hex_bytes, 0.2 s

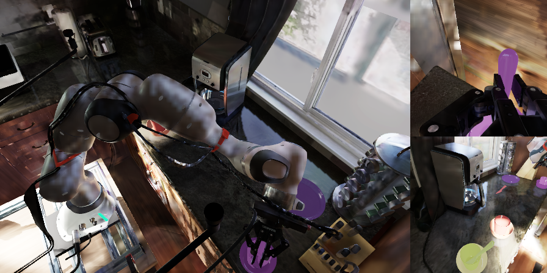R 149 771 197, -30 64 -71, -92 0 39, 18. Camera 915, 0 76 65, 100 0 0

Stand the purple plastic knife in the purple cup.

7E57FE810800800800FFF
